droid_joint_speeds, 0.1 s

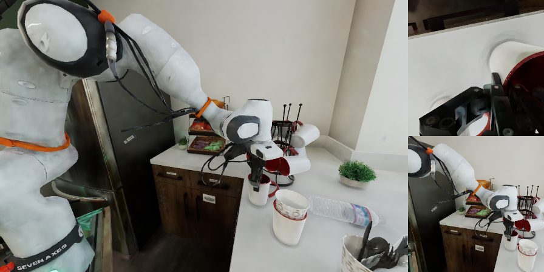R joints -29 26 9 -106 -4 136 50, 620 -225 94, 7 1 -100, 93 36 7, 6. Camera 194 -479 446, 56 79 -26, 81 -59 -5

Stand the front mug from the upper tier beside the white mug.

[0.00, 0.01, 0.00, 0.01, 0.00, 0.00, 0.00, 1.00]
